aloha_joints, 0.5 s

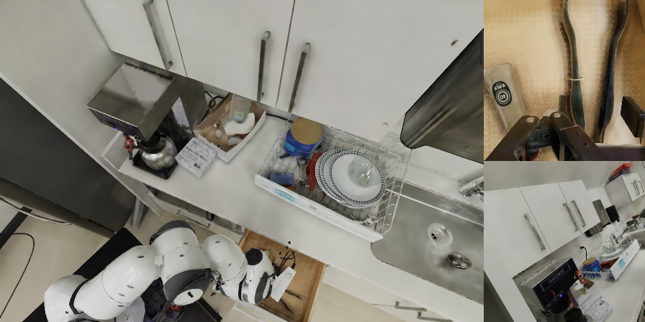R joints -15 60 -26 -111 -49 179 -72, 437 -389 -133, -2 -42 -91, -100 -5 5, 58. Camera 338 -293 1185, 34 29 -89, 64 -77 -1
[-0.268, 1.050, -0.448, -1.929, -0.860, 3.119, -1.260, 0.66]

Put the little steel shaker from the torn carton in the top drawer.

[-0.388, 0.655, -0.297, -2.137, -0.766, 2.908, -1.379, 0.65]
